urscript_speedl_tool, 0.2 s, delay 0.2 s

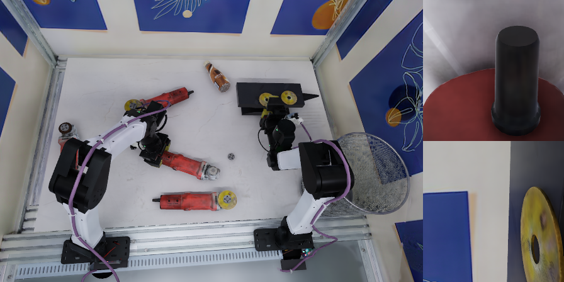R 289 803 512, -4 12 99, 0 99 -12, 61. L -102 896 318, 25 96 -10, 34 1 94, 49. Camera 925, 8 91 40, 100 -9 0

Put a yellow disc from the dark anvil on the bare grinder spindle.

speedl(in_tool([0.002, -0.002, -0.001, 0.00, -0.03, -0.02]), a=5) # right
rq_move(94) # right
speedl(in_tool([0.000, 0.000, 0.000, 0.00, 0.00, 0.00]), a=5) # left
rq_move(236) # left
